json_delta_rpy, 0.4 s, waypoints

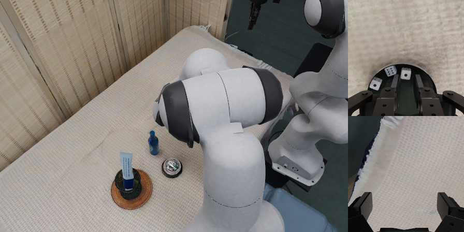R 437 -551 266, 1 1 -100, -48 88 0, 72. L 378 -56 29, -1 0 -100, 7 100 0, 17. Camera 24 422 986, 38 -42 -83, -74 -67 1

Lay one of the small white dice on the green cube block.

{"right": {"position": {"x": 0.0, "y": 0.0, "z": -0.1}}, "left": {"position": {"x": -1.3, "y": 4.8, "z": 1.5}, "rotation": {"roll": -0.1, "pitch": -0.4, "yaw": 0.3}}}
